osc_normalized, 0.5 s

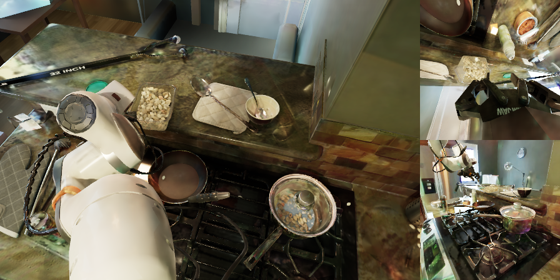R 646 419 289, 58 32 -75, -40 91 8, 62. Camera 219 2 896, 57 17 -80, 30 -95 1

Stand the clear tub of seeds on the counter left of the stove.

[0.619, -0.481, 0.063, 0.039, 0.307, -0.275, 0.08]
